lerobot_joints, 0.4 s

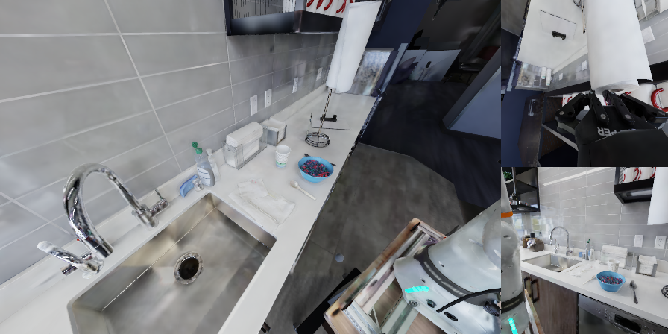R joints -2 -6 -24 -90 2 140 -4, 628 -310 679, 76 -32 -57, 40 92 2, 24. Camera 158 511 596, 66 -38 -65, -52 -85 -3
{"j1.pos": -1.6, "j2.pos": -6.3, "j3.pos": -24.2, "j4.pos": -89.7, "j5.pos": 2.1, "j6.pos": 140.2, "j7.pos": -4.0, "grip.pos": 27}

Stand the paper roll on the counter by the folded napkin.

{"j1.pos": 0.2, "j2.pos": -23.8, "j3.pos": -14.9, "j4.pos": -115.9, "j5.pos": -3.5, "j6.pos": 150.1, "j7.pos": -2.5, "grip.pos": 0}
